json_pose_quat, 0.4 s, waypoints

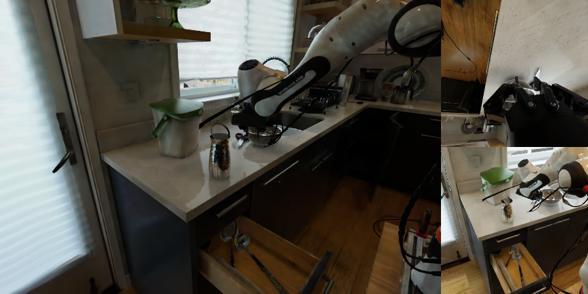R 690 -142 105, 19 -45 -87, 92 39 0, 43. Camera 167 664 419, 62 -69 -37, -74 -67 1
{"arm": {"position": [0.690, -0.142, 0.105], "rotation": [0.214, 0.533, 0.806, -0.140], "gripper": 0.043}}

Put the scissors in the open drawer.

{"arm": {"position": [0.821, -0.209, 0.045], "rotation": [0.273, 0.605, 0.726, -0.181]}}
